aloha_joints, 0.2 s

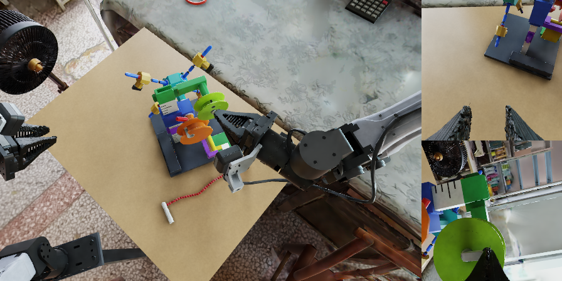R joints 94 71 35 35 59 -74, 126 -65 272, 83 56 -2, 15 -20 97, 0. L joints -4 55 56 -58 44 47, 210 270 240, 34 -72 -61, -90 -43 0, 29. Camera -83 15 709, 36 -10 -93, -32 -95 -2
[-0.062, 0.956, 0.984, -1.018, 0.763, 0.812, 0.31, 1.636, 1.242, 0.602, 0.607, 1.033, -1.285, 0.00]

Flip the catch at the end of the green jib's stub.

[-0.062, 0.956, 0.984, -1.018, 0.763, 0.812, 0.31, 1.639, 1.244, 0.589, 0.624, 1.028, -1.285, 0.00]
